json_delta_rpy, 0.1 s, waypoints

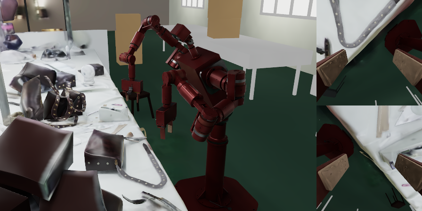R 512 -298 177, 1 0 -100, 78 -63 1, 74. L 489 355 214, 0 0 -100, -70 -71 0, 74. Base. Head 0 48. Camera 935 1630 853, -28 -90 -34, -95 30 0

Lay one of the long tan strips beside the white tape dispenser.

{"right": {"position": {"x": 0.8, "y": -0.6, "z": 0.2}, "rotation": {"roll": 0.5, "pitch": -0.5, "yaw": -0.5}}, "left": {"position": {"x": 0.6, "y": -0.9, "z": -0.4}, "rotation": {"roll": -0.1, "pitch": 0.1, "yaw": -0.2}}, "base": {"forward": 13.2, "left": 6.4, "turn_left": 0.0}}
